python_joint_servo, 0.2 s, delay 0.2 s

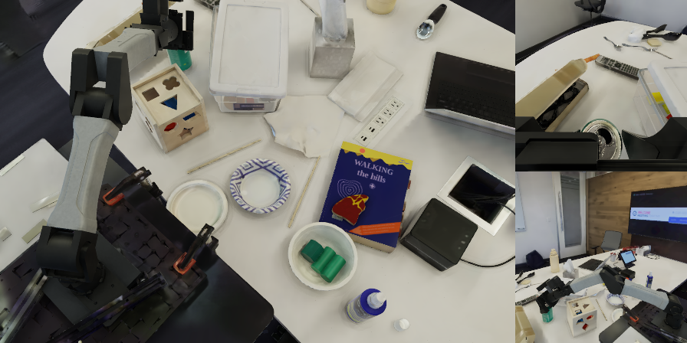R joints 33 167 137 -6 0 0, 580 371 88, 68 43 -60, 54 -84 0, 74. Camera 86 -343 932, 34 29 -89, 65 -76 0
arm.servo_j([0.571, 2.923, 2.388, -0.108, 0.003, 0.000])
arm.gripper.move(0.074)

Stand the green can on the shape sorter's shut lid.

arm.servo_j([0.570, 2.914, 2.373, -0.125, 0.001, 0.002])
